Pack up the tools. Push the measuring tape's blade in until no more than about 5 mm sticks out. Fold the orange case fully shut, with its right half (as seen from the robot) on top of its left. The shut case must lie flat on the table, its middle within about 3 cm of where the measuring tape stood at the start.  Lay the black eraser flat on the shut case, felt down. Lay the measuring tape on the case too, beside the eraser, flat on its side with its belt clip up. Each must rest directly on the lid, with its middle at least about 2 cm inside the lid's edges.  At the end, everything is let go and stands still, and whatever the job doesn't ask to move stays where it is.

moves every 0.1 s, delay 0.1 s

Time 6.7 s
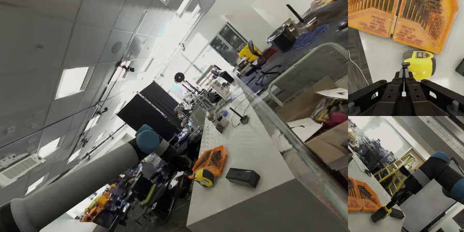C504 R447572411499600499585500447005

R563508508500515499513
R579523509500519500500
R584530510500520500500
R584533510500520500500
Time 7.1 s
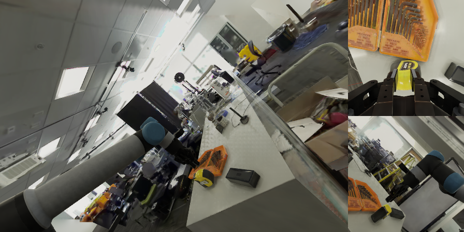C504 R460573413499600500579500438022

R570527508500517499500
R555522506500513499500
R537514504500509499500
R523507503500505499500
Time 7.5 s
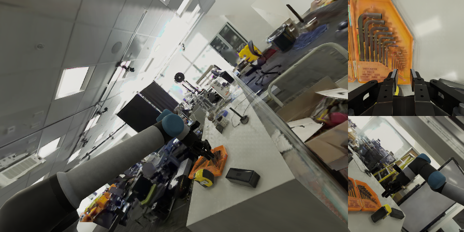C504 R476580415499600499569500427022

R513503502
R508500502
R505499501
R504498501
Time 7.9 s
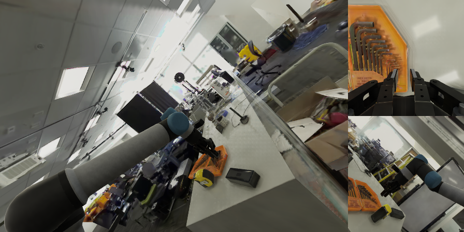C504 R480582415499600499566500425022

R503498501
R502499500
hold
hold
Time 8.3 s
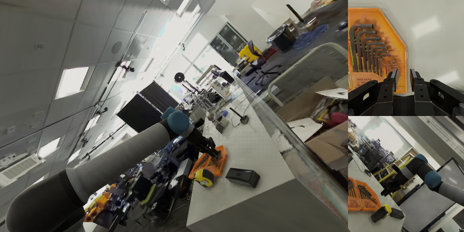C504 R481581416500600500566500425022

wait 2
R500507500
R501513499
R501524498
R502533497
R501533497
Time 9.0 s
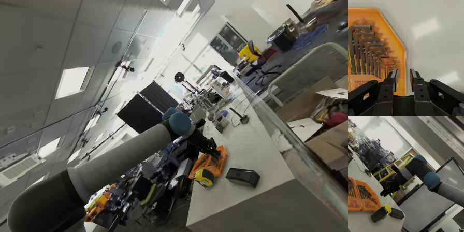C504 R482584416501600500566499425022

R501530498
R500525498
R499520499
R499515499
